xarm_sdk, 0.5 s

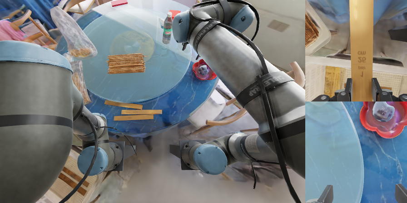R 524 -219 254, 0 -1 -100, -71 -71 0, 88. L 52 591 76, 0 1 -100, -37 -93 -1, 30. Camera 69 -10 763, 34 0 -94, -1 -100 -1
right.set_servo_cartesian([524.4, -218.9, 254.3, 179.7, -0.6, -45.1])
right.set_gripper_position(850)
left.set_servo_cartesian([51.6, 591.3, 75.5, -179.6, 0.2, -21.5])
left.set_gripper_position(290)

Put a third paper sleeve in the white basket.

right.set_servo_cartesian([524.5, -218.8, 254.5, 179.7, -0.6, -45.1])
left.set_servo_cartesian([-60.3, 582.6, 17.3, -179.8, 0.2, 16.6])
left.set_gripper_position(2)
